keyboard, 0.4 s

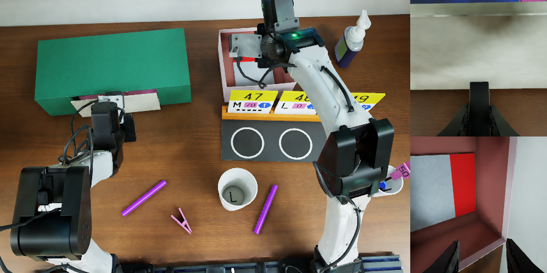R 158 737 534, -5 80 60, -7 -60 80, 35. L -226 867 382, -8 70 71, 99 0 11, 15. Camera 897, 1 93 36, 100 -1 0

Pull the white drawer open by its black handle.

L> d5 s46 x8
